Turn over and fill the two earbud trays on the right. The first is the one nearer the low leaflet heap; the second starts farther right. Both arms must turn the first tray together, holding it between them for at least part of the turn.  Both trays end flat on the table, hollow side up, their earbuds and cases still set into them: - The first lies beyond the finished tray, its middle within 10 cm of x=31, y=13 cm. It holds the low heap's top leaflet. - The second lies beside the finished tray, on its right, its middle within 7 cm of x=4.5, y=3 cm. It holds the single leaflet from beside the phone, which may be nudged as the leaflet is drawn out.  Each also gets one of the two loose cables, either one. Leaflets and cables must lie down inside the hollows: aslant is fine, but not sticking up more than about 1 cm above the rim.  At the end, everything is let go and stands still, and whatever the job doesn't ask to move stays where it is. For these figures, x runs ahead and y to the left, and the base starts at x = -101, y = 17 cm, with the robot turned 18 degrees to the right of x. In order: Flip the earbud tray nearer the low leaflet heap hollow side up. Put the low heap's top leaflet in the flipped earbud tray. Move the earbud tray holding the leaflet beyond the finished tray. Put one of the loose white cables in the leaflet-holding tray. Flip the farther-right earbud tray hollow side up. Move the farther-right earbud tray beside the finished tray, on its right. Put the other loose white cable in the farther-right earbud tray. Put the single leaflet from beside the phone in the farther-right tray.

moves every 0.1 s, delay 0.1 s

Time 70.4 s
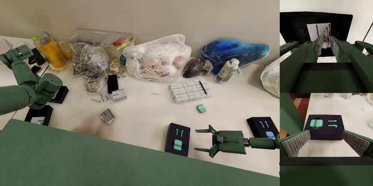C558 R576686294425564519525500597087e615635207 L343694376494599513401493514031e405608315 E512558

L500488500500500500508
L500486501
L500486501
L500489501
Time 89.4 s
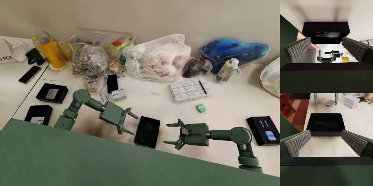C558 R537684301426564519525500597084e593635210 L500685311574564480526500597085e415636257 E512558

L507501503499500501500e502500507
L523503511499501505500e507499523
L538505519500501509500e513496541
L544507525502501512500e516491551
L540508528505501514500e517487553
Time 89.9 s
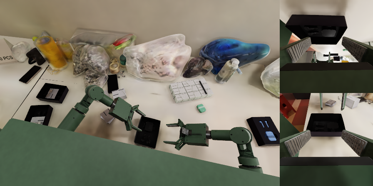C558 R537684301426564519525500597084e593635210 L511687317567571480526504597085e418634268 E512558

L529507528507501513500e514486545
L516504520506500508500e509490528
L506501509503500503500e503496510
hold
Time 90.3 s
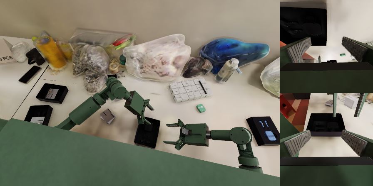C558 R537684301426564519525500597084e593635210 L522689326555582485525500597085e423630284 E512558

hold
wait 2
L500507499e499501499
L501519498500502500500e499501499
L500521497e499500500
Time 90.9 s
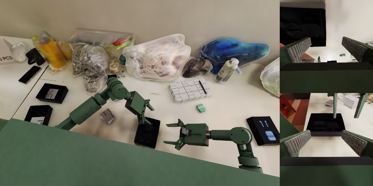C558 R537684301426564519525500597084e593635210 L522692326555582485526500597085e423630284 E512558

L500510499e499501500
L500502500
hold
hold
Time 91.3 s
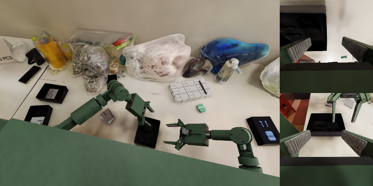C558 R537684301426564519525500597084e593635210 L522695326555582484527500596085e423630284 E512558

hold
L500501500500500500460
L500501500500500500460
L500500500500500500460
L500500500500500500460
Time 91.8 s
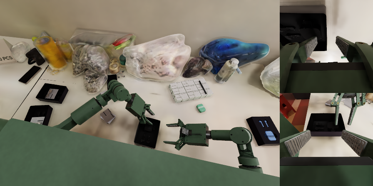C558 R537684301426564519525500597084e593635210 L522695326555582484527500596046e423630284 E512558

L500500500500500500465
L500500500500500500479
hold
hold
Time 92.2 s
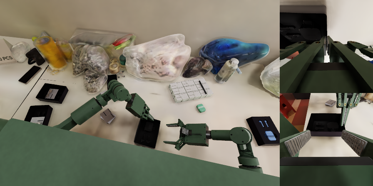C558 R537684301426564519525500597084e593635210 L522695326555582484527500596002e423630284 E512558

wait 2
L500494500
L500489500
L500487500
L500486500
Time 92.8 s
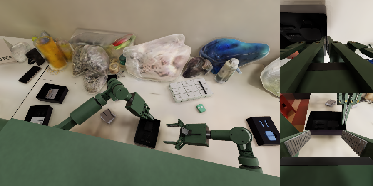C558 R537684301426564519525500597084e593635210 L522692325555582484527500596002e423629285 E512558

L501491500
L501491500
L500488500
L500486501
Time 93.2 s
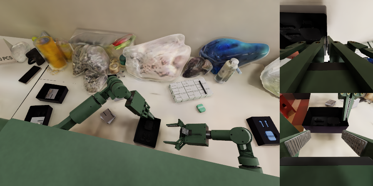C558 R537684301426564519525500597084e593635210 L522687325555582484527500596002e424629285 E512558

L501486500
L501491500
L500497500
hold
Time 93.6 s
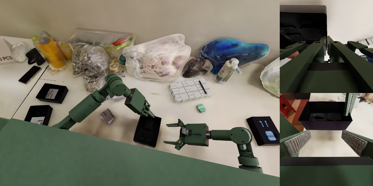C558 R537684301426564519525500597084e593635210 L522683325555582484527500596002e424629286 E512558

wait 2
L489503503e494501501
L460509510497501501499e478503504
L425512518496502502499e459504509
L400506527498502502499e443502510
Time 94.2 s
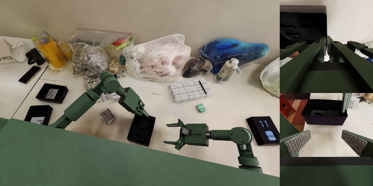C558 R537684301426564519525500597084e593635210 L509685328554582481529503596002e417629287 E512558

L388494530500503500499e436497509
L389481529503504498499e435492508
L401472525506505498499e441488506
L423471518506505499499e454487505
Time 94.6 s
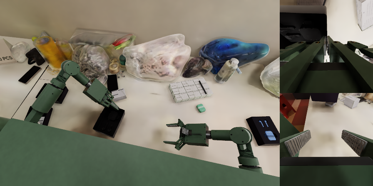C558 R537684301426564519525500597084e593635210 L463680339554582479535501594002e392628290 E512558

L454480511505503500499e472491503
L483492505e489497500
L497499500
hold
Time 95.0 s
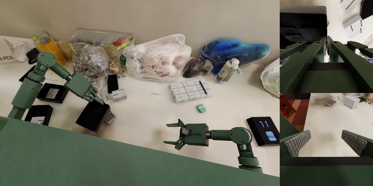C558 R537684301426564519525500597084e593635210 L447673343553583482539496592002e381625291 E512558

hold
hold
L487509500498497499499e492500495
L452531501495491499499e471497482
L410549502493484499499e451491469
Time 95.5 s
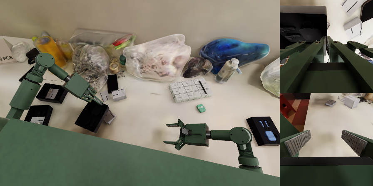C558 R537684301426564519525500597084e593635210 L442677343555582482535497594002e377624288 E512558

L384550503496479501499e444484463
L385537504500479503499e450481466
L422519501501487503499e470485479
L467507500500494501499e488493492
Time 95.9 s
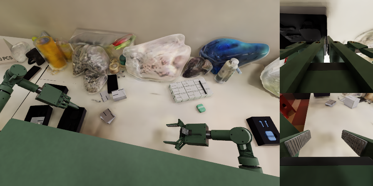C558 R536684301426564519525500597084e593635210 L398694344557582495508500600002e358618276 E512558

L495502499
hold
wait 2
L500500501500500500540
L500499500500500500540
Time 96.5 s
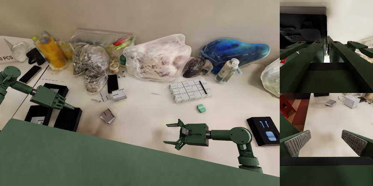C558 R536684301426564519525500597084e593635210 L394695344557582497505500600005e355617274 E512558

L500493500500500500538
L500488500500500500518
L499487500500500500505
L499487500
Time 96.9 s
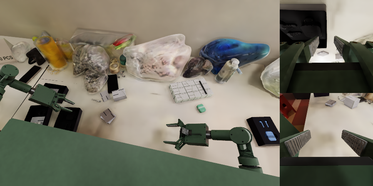C558 R536684301426564519525500597084e593635210 L394692344557582497505500600045e354616274 E512558

L500490501
L500490500
L500487500
L500487500
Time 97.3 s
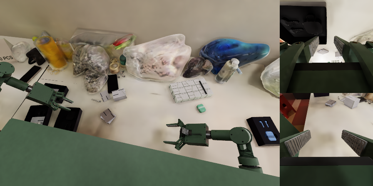C558 R536684301426564519525500597084e593635210 L394687344557582497505500600045e353616274 E512558

L500486501
L500490501
L500496500
hold
